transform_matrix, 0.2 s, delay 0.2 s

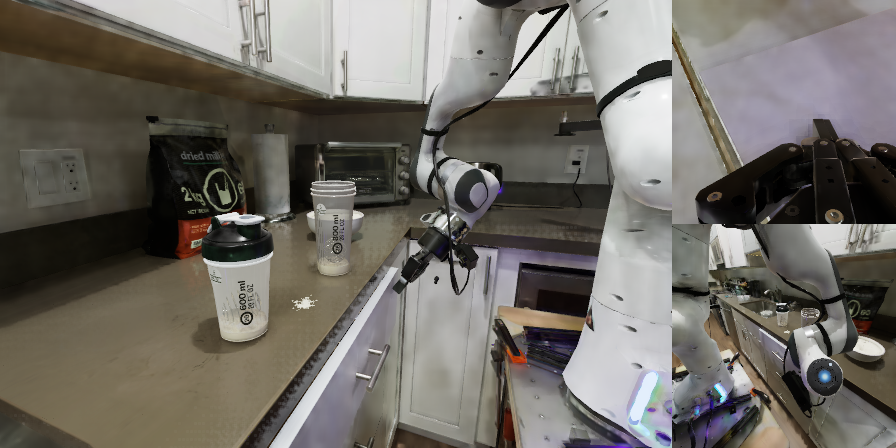R 365 -225 -76, 52 41 -75, 0 88 48, 0. Camera 228 524 261, 36 -90 -23, -93 -37 0
matrix: -0.854 0.003 0.521 0.365 0.253 0.876 0.410 -0.225 -0.455 0.482 -0.748 -0.076; gripper: 0.000

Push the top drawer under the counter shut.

matrix: -0.848 0.003 0.530 0.395 0.266 0.867 0.421 -0.227 -0.459 0.499 -0.736 -0.075
